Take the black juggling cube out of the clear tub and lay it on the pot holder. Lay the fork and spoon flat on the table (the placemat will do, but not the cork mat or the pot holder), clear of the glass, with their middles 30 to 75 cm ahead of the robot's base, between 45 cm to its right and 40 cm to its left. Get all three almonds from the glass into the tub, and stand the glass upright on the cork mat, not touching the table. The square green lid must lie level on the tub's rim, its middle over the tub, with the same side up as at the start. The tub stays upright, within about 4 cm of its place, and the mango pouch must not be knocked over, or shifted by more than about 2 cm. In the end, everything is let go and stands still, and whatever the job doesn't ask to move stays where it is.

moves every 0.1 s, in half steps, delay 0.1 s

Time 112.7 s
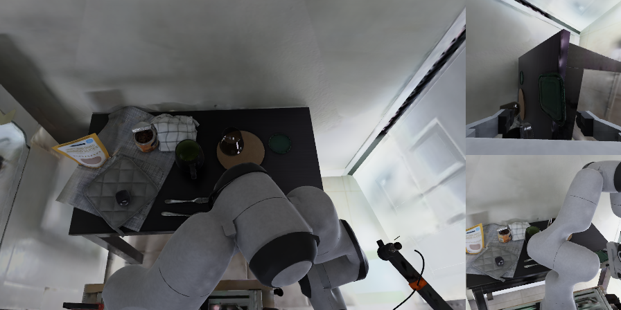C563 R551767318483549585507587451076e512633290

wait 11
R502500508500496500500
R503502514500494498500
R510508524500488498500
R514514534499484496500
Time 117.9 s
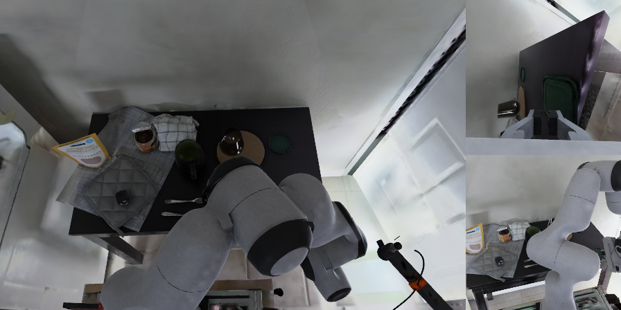C563 R551767328477550583513586452013e509634294

R500502500500500500493
R500502500500500500495
hold
R500502500500500500495
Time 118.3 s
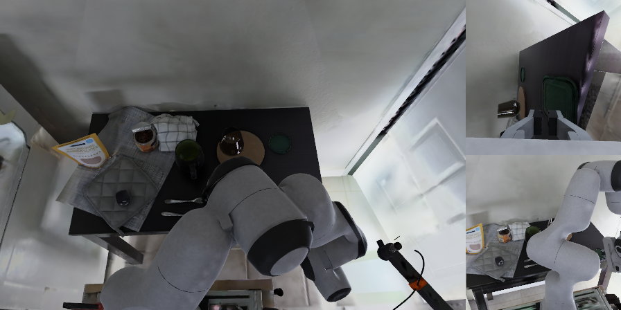C563 R551767328477550583513586452003e509634294

hold
hold
R501498496498500500510
R502496491496500499510
R504490483491500498539
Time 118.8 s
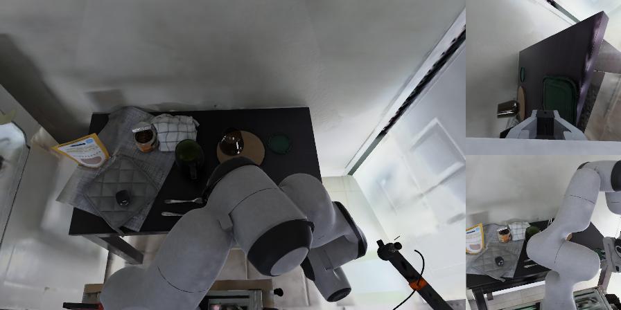C563 R551767328477551583514586451005e509633294

R507484476485500495529
R506492482476500493537
R503500493469500491518
R492516510462498488527
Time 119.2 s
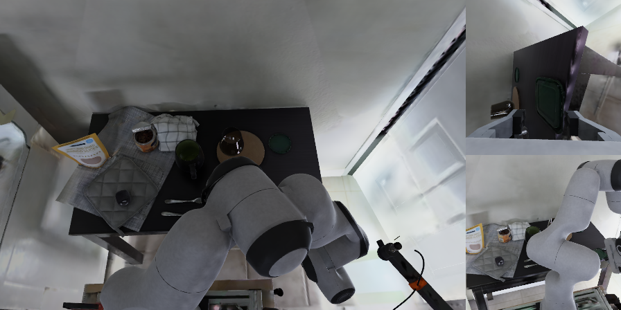C563 R554768324478558578516581444054e508633294

R484532520459496489514
R481538525461496490513
R483540526465498492500
R490532519476500493500
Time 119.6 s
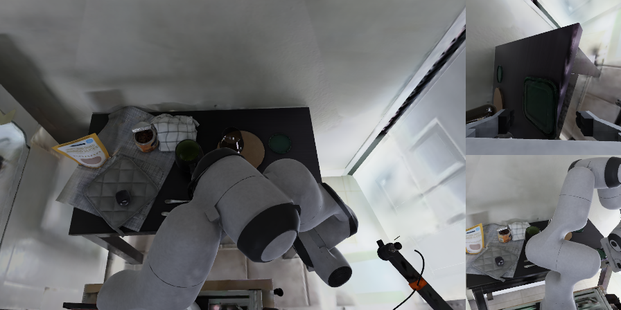C563 R553772326481574565521567429076e503632298

R495536515483500496500
R499538513487502497500
R502538508491502498500
R500536508491502498500
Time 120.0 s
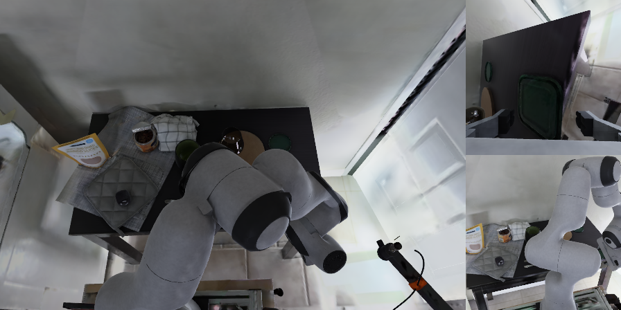C563 R551774328482580558523560424076e500632302

R500532510493502497500
R500530510496502499500
R499528513
R500528510
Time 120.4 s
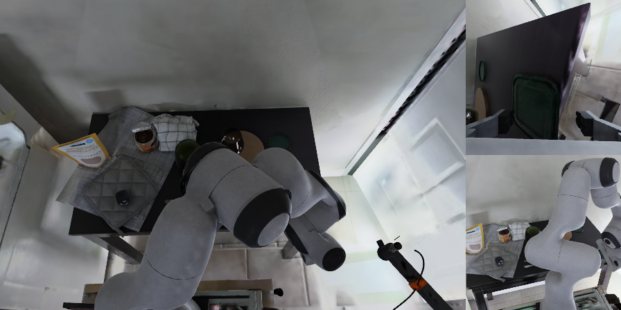C563 R551776328482581556524558422076e500634303

R500528508
R500528508
R500526508
R500526508
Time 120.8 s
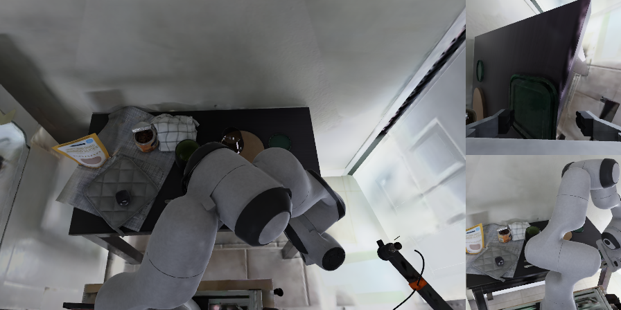C563 R551778328482581555524558422076e501635304

R500524508
R500524510
R500524510
R500524508
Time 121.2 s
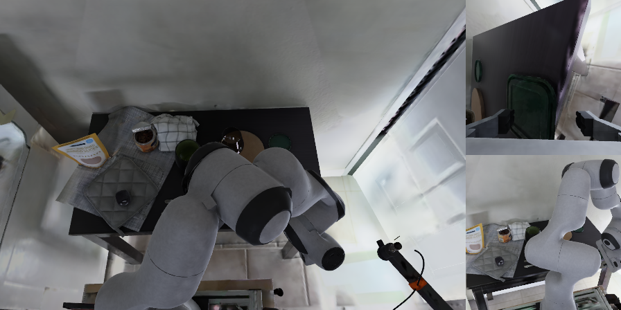C563 R551779328482582555524558422076e501636304

R500522508
R500522508
R500520508
R500518508
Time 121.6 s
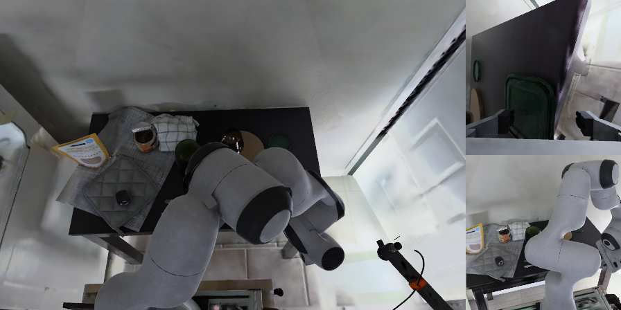C563 R551779329482582555523558422076e501637305

R499518506
R499514504
R498508502
hold
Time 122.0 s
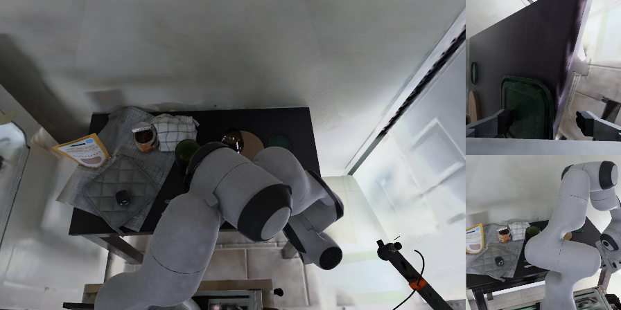C563 R551781330483582555522558421077e501638306

R498502498
R499502496
R497502497
R497502497
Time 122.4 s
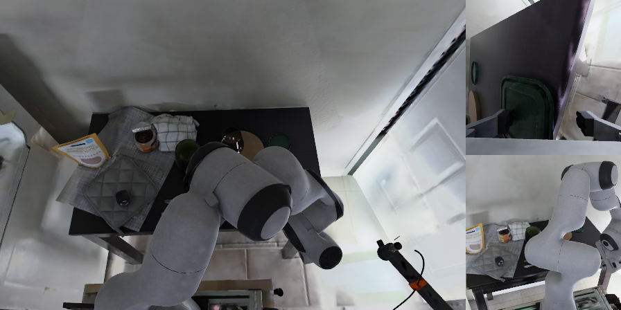C563 R552781330483581556523558422077e501638306

R497502497
R499502494
R498502492
R499502488
R498502484
R499502478
R500502473
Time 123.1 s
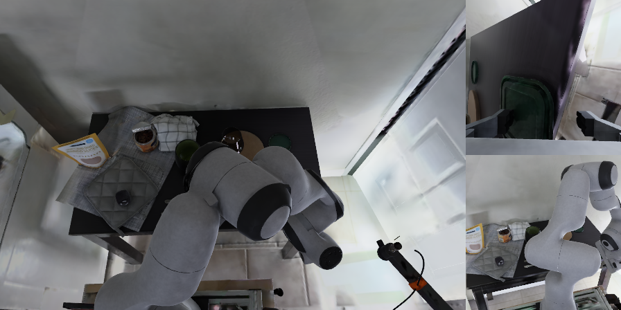C563 R552781330483581556524558422078e501638306

R499502469
R499502467
R499502467
R497502468
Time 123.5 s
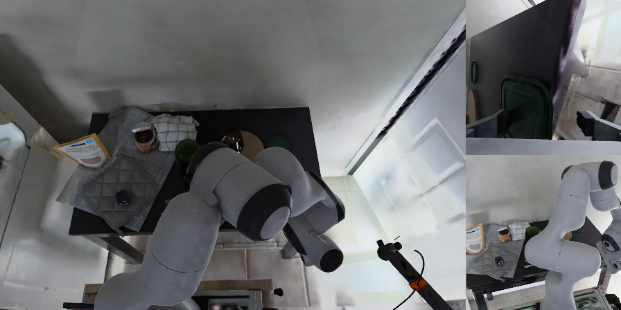C563 R552781328484582556524558422078e501638306

R496502472
R496502474
R495502479
R496502481
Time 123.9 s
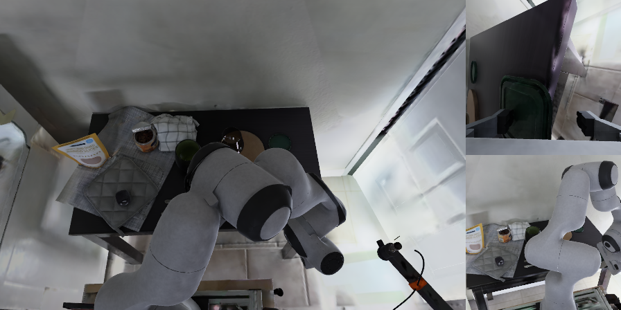C563 R552781326484582555524558422078e502638306

R496502481
R496502481
R496502481
R496502481
R496502482
R496502482
R495502479
R495502477
R496502472
R495502468
R495502468
R495500470
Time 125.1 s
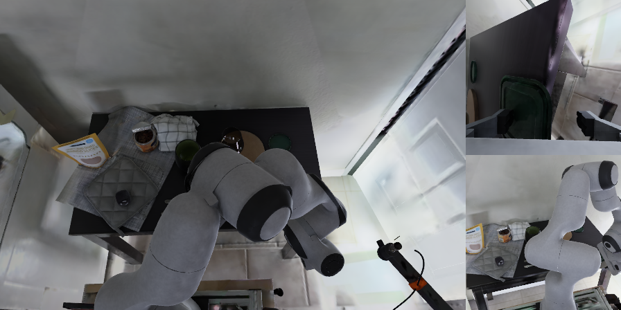C563 R553781325484582555524558422078e502638306

R494500475
R495500477
R493500479
R493500479
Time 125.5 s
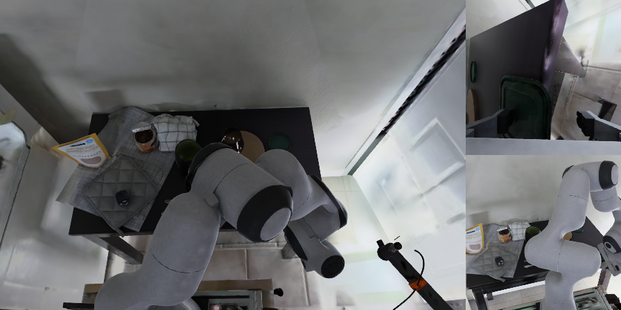C563 R553781324484582556524558422078e502638306

R493500479
R493500479
R493500479
R493500479
R494498481
R494496481
R492490483
R493484485
R493478487509500504500
R493472487518500508500
R495466487531500511500
R501462485544502515500
R507460486553502517500
R509462488559502517500
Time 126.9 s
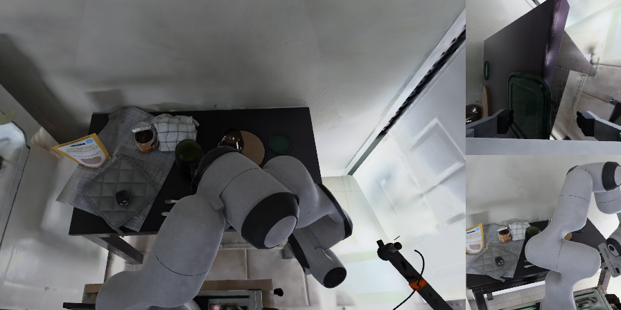C563 R551780323479572566521569431078e506639303

R508466492560502519500
R508470500562500519500
R508472508557498518500
R507474513553496517500
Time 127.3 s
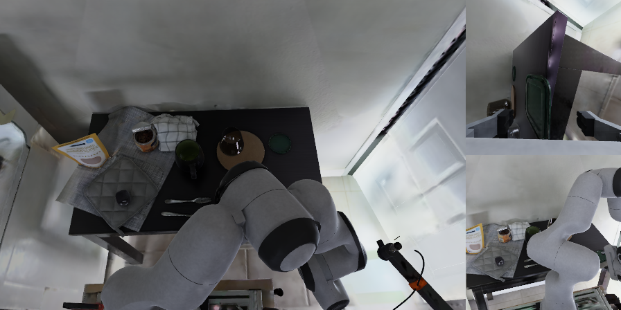C563 R552776322476548585513588454078e515642295

R507476515544496515500
R505476513540496511500
R505476511529494510500
R506476507522494507500
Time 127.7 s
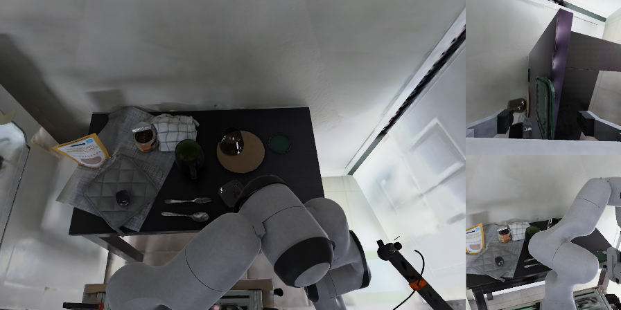C563 R552775323475527593507596474078e523649291

R505476505515494505500
R507474505511494504500
R505474503509494502500
R504474501507496503500
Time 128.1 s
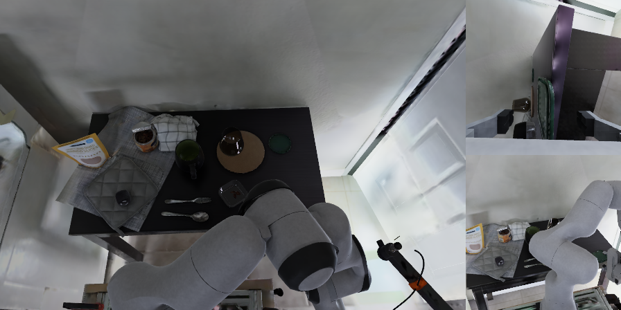C563 R552775324474522594506598479078e525652290

R504474499507496503500
R506476499504498501500
R506478499
R502482502
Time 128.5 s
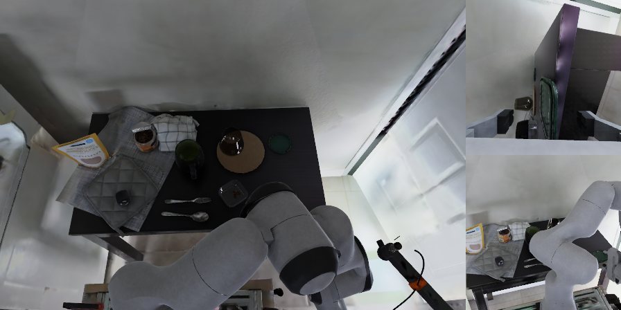C563 R553774324472519594505598481078e526652289

R498484502
R497488505
R495492503
R494496499
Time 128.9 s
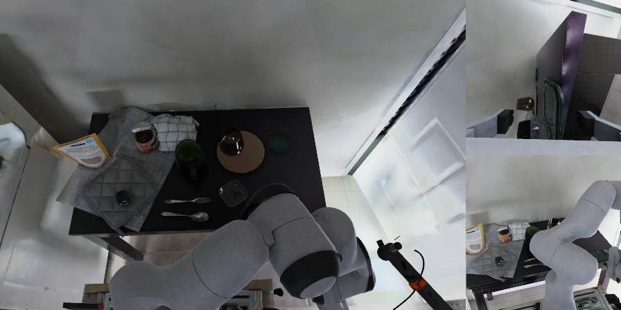C563 R554772324472518594506598483078e526651287

R493500497
R495502497
hold
hold
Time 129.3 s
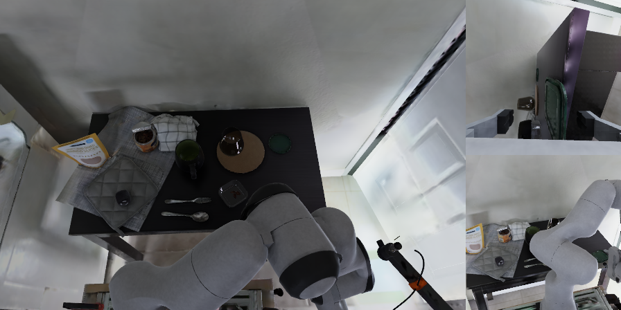C563 R553772324472518594506598482078e526650287

hold
hold
hold
hold
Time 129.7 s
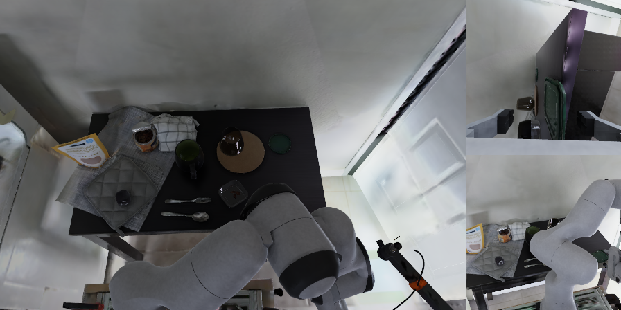C563 R553772324472519594505598482078e526650287

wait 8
R501502504
R499502506
R500502508
R500502510
R500502510
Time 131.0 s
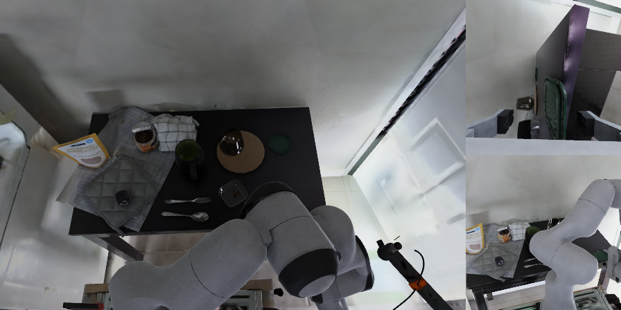C563 R552772324472520594505598481078e525650288

R502502508
R501502506
R503502503
R503502503502502500495
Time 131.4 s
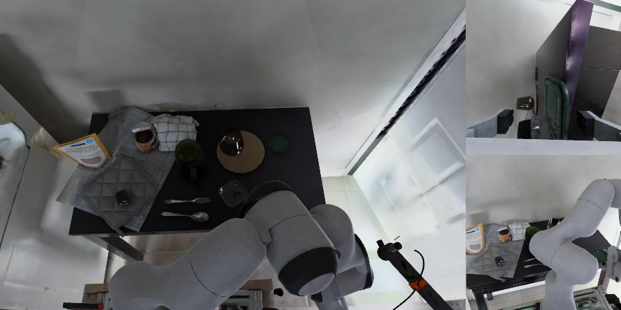C563 R552772325471520594505598481078e525650288

R503502503502502500495
R501502504502500500493
R500502502502500500493
R500502502500500500495
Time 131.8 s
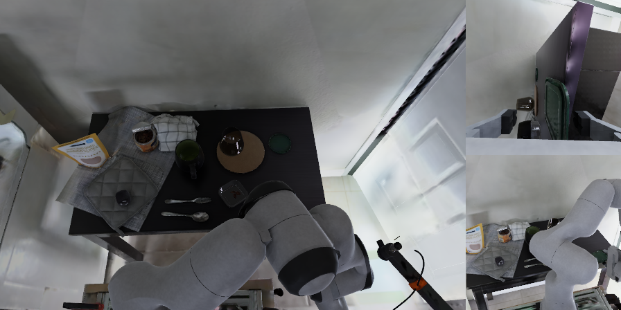C563 R552772325472519594505598481063e525650288

hold
R502502500500500500495
R502502500500500500495
hold
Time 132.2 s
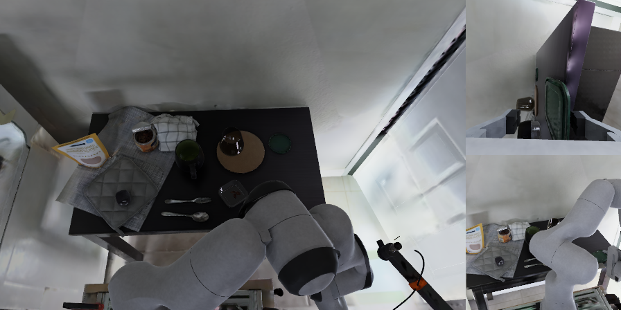C563 R552772325472519594505598481057e525650288

R502502500500500500506
hold
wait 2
R502502498500500500495
R500502498500500500495
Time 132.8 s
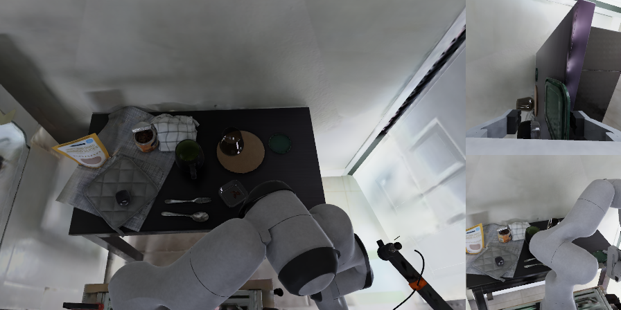C563 R552772326472519594506598481056e525650288

R500502498500500500493
R500502500500500500493
R498502500500500500495
R498502500500500500506
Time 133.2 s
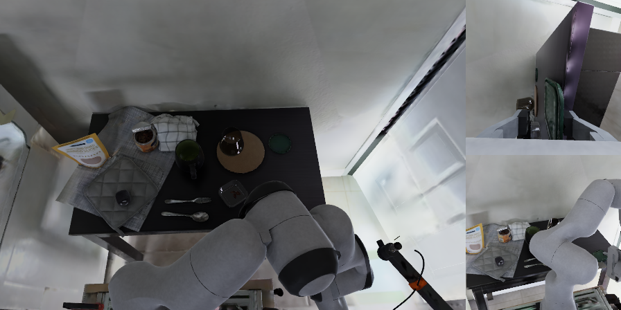C563 R553772325472519594505598481040e525650288

hold
hold
hold
hold
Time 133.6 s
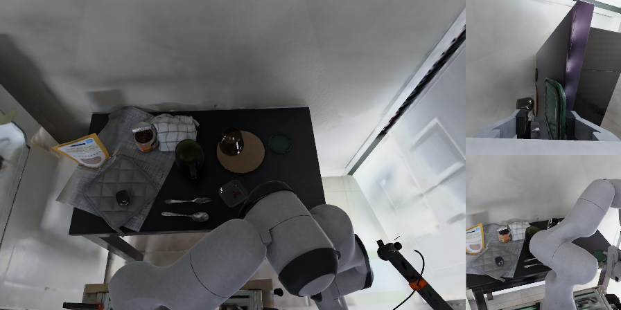C563 R552772325472519594505598481041e525650288

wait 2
R500502498500500500495
R500502498500500500495
R500502498500500500493
hold
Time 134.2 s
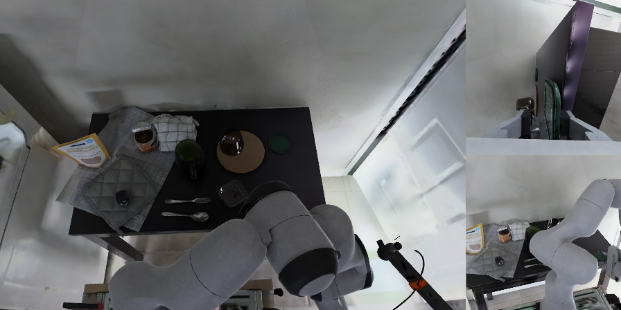C563 R552772325472519594505598481032e525650288

R500500500500500500495
hold
hold
hold
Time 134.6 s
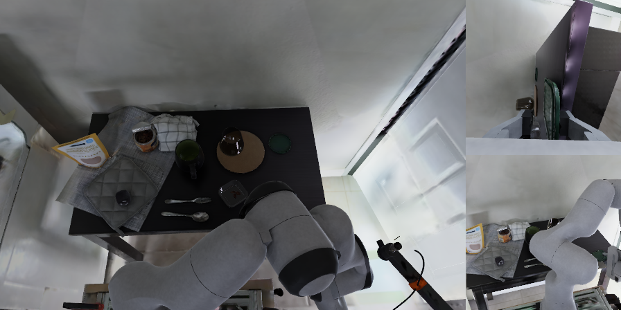C563 R552772325472520594505598481029e525650288

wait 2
R500500500502500500495
R500500500502500500495
R500500500502500500495
hold
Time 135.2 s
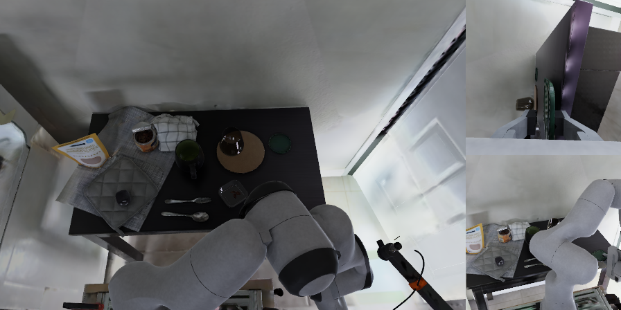C563 R552772325472520594505598481021e525650288

hold
hold
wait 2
R500500500502500500495
R500500500500498500495
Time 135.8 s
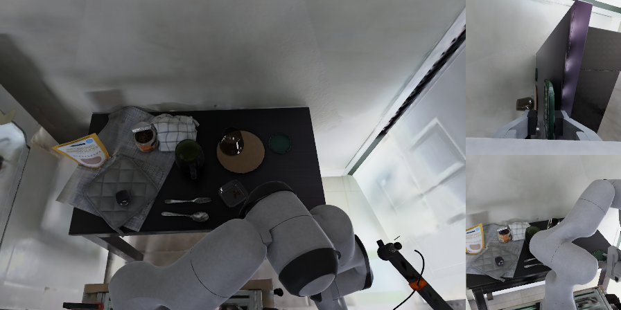C563 R552772325472519594505598481017e525650288

R500500500500498500493
R500500500500498500495
R500500500500498500495
R500500500500500500495
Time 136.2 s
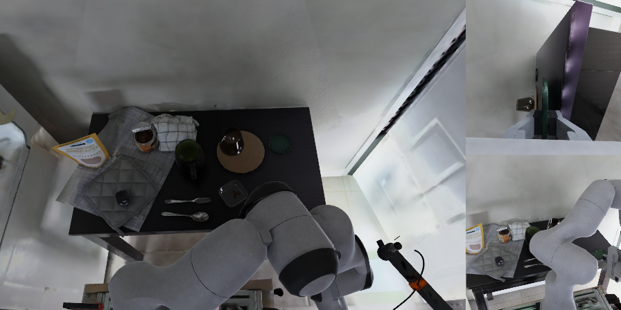C563 R553772325472519594505598482005e525651288

R498500498500500500495
R498498498500500500495
R498498498500500500506
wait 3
R498492498
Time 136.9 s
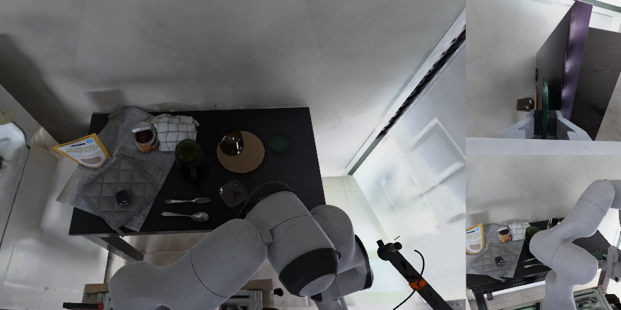C563 R553772325472519594505598482005e525651288

R498484498
R500464498
R500444498
R490416502495498497500
R479394505491496496500
R443382519478490493500
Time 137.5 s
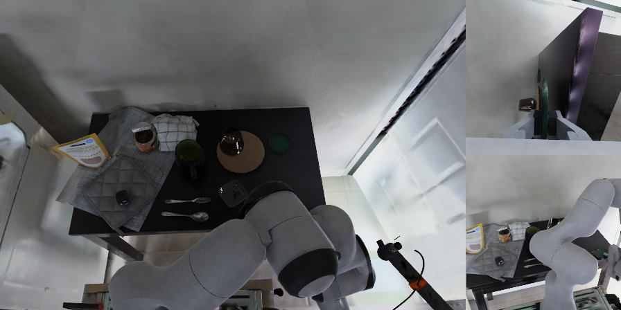C563 R553768326472517594506598484005e523647288

R413382530465486490500
R375386547451480484500
R348390555447478481500
R338400555447478481500
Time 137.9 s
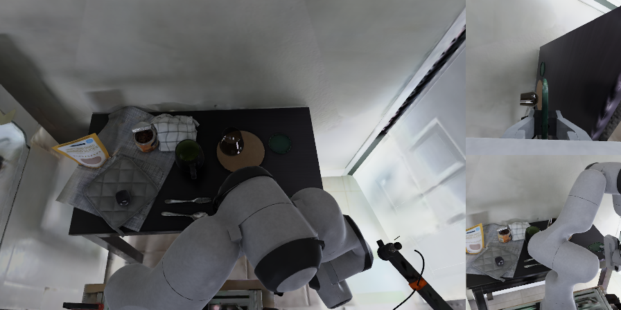C563 R545756331467532589515594471005e511631288

R339410549448480481500
R351432538455482484500
R363452529460484487500
R382472523467488489500
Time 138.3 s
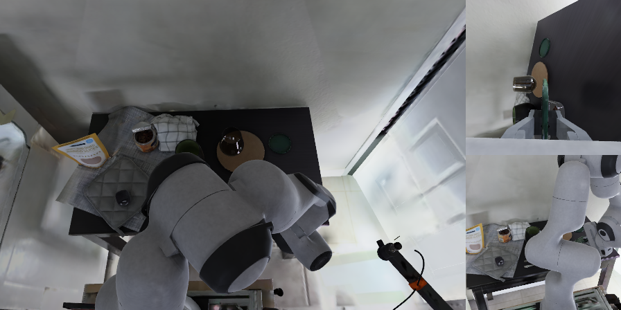C563 R523746341462556573530583452005e489614285

R397488517471490490500
R419494512478494493500
R434496509482496494500
R454492504487500495500
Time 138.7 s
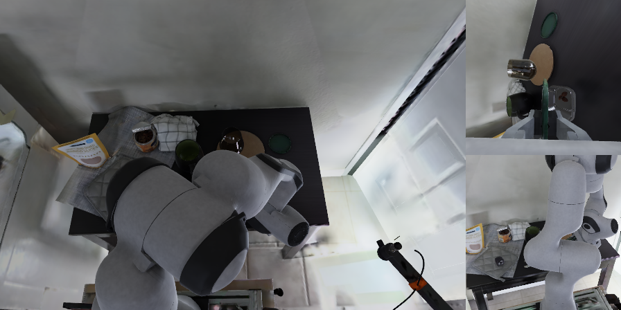C563 R508746346459567562538575445005e480610283

R467488501489504496500
R479484497493506497500
R487482495496508499500
R490480492496508499500
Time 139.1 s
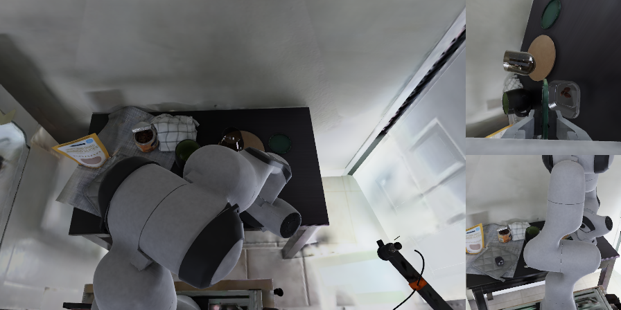C563 R504747347458570558541572444005e478610284

R492480492496508499500
R492480492496508499500
R490480494498508498500
R490480494498506498500
R491482498
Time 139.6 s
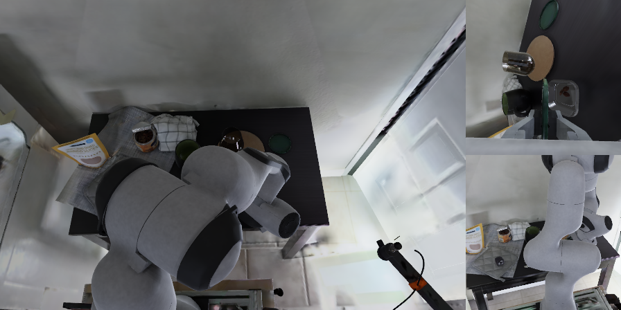C563 R504747346460571558540571442005e477609283

R496488499
R498496500
hold
R504508501
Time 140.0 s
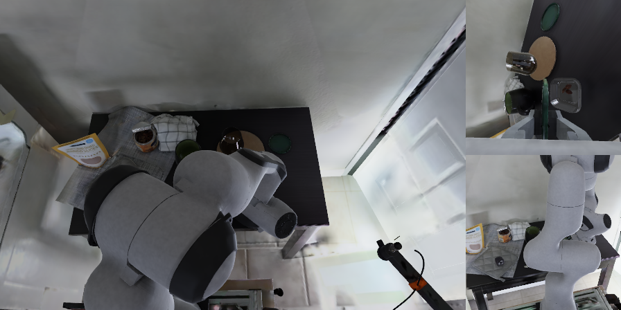C563 R503744346461571559539571441005e475608280

R504508501
R504508501
R504508501
R504508501
R504508501
R504508501
R504508501
R504508501
R505506503
R505504503
R505502505
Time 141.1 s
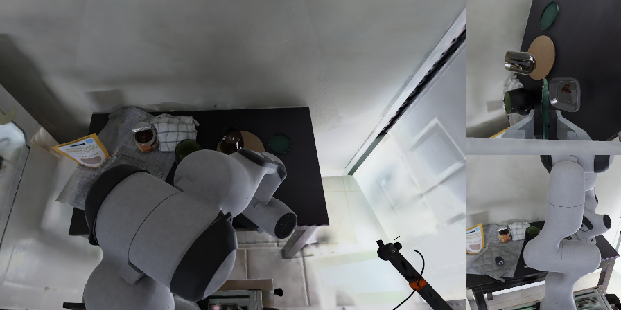C563 R503745346461571558539570441005e476608280

R503500503
hold
hold
hold
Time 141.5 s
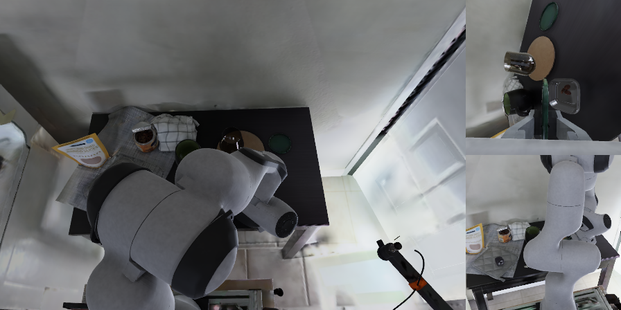C563 R503745346461571558539570440005e476608281

hold
R498506502502500502490
R497512505
R494526510
R491538514
R489544517
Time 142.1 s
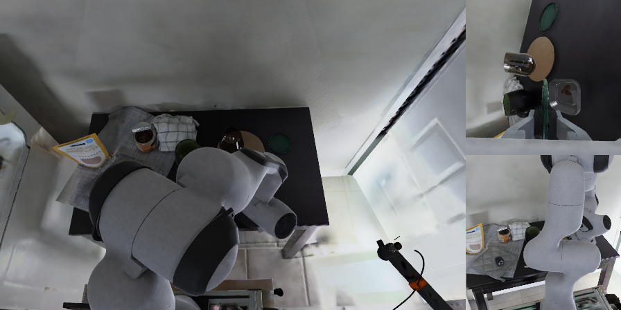C563 R503746347461571559538571441005e476609282

R486544520
R488536517
R489526515
R491518512
